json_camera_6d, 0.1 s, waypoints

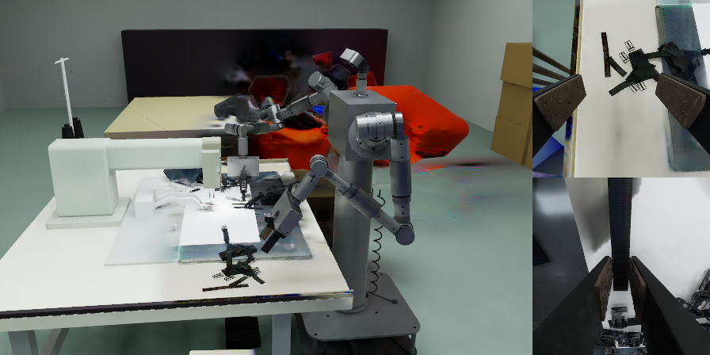R -109 60 2248, 0 94 34, -100 1 -4, 16. L -4 207 1508, -56 79 24, -9 -35 93, 78. Camera 839, 0 -94 -34
{"right": {"position": [-0.109, 0.060, 2.248], "rotation": [0.046, 0.342, -0.938, -0.999, 0.013, -0.044], "gripper": 0.016}, "left": {"position": [-0.004, 0.207, 1.508], "rotation": [-0.823, -0.503, -0.263, -0.085, -0.348, 0.934], "gripper": 0.078}}

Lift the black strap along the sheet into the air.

{"right": {"position": [-0.107, 0.043, 2.244], "rotation": [0.038, 0.342, -0.939, -0.999, 0.008, -0.038], "gripper": 0.013}, "left": {"position": [-0.004, 0.207, 1.508], "rotation": [-0.824, -0.503, -0.263, -0.085, -0.348, 0.934], "gripper": 0.078}}
